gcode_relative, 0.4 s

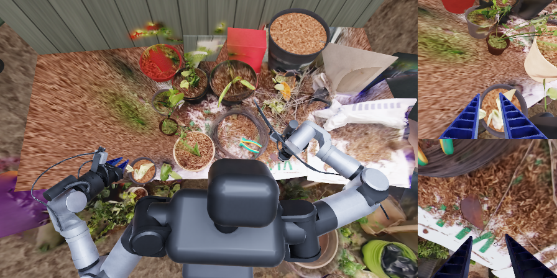R 319 -316 50, 4 0 -100, 75 -66 3, 50. L 231 411 211, 71 -34 -61, -34 -93 12, 30. Camera 14 42 1157, 32 1 -95, 3 -100 0

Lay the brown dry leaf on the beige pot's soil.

T1 G91 G1 X-3.3 Y29.2 Z-21.3 A0.4 B1.3 C4.3 S50.0
T2 G91 G1 X0.0 Y0.0 Z0.0 A0.0 B0.0 C0.0 S29.9
